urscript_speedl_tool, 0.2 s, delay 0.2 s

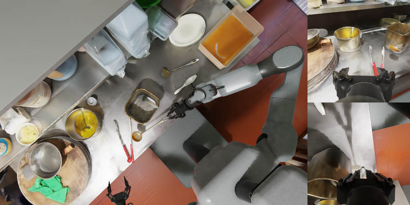R 87 1182 0, -54 75 -38, 52 -6 -85, 19. L -207 1149 -349, -28 58 76, 94 0 34, 89. Camera 1319, 0 100 7, 100 0 0

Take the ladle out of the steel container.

speedl(in_tool([0.081, -0.021, 0.056, -0.09, -0.10, -0.19]), a=5) # right
rq_move(255) # right
speedl(in_tool([0.000, 0.000, 0.000, 0.00, 0.00, 0.00]), a=5) # left
rq_move(0) # left
